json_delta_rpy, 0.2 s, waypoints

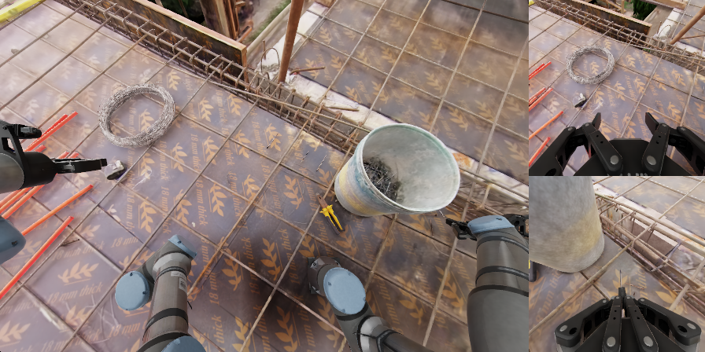R 210 -817 143, 48 15 -86, 23 -97 -4, 3. L 376 397 426, 48 -1 -88, -3 -100 0, 87. Camera 178 -109 886, 30 2 -95, -1 -100 -3

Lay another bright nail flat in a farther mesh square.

{"right": {"position": {"x": -20.3, "y": 30.1, "z": 76.5}, "rotation": {"roll": 1.8, "pitch": 9.5, "yaw": -5.1}, "grip": 0.00}, "left": {"grip": 1.00}}
